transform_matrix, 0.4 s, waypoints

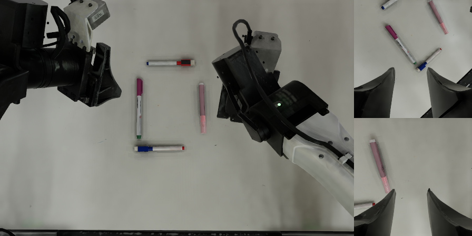R 311 -137 100, 45 -5 -89, -13 -99 -1, 43. L 330 117 176, 31 -57 -76, -51 -77 37, 44. Camera 163 -14 736, 18 0 -98, 1 -100 0
right matrix: 0.883 -0.129 0.451 0.311 -0.120 -0.992 -0.048 -0.137 0.454 -0.012 -0.891 0.100; gripper: 0.043
left matrix: 0.799 -0.515 0.312 0.330 -0.276 -0.774 -0.570 0.117 0.534 0.369 -0.760 0.176; gripper: 0.044

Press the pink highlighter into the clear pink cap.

right matrix: 0.887 -0.082 0.455 0.311 -0.089 -0.996 -0.006 -0.133 0.454 -0.035 -0.891 0.113; gripper: 0.044
left matrix: 0.799 -0.512 0.314 0.330 -0.275 -0.776 -0.567 0.117 0.534 0.367 -0.762 0.176
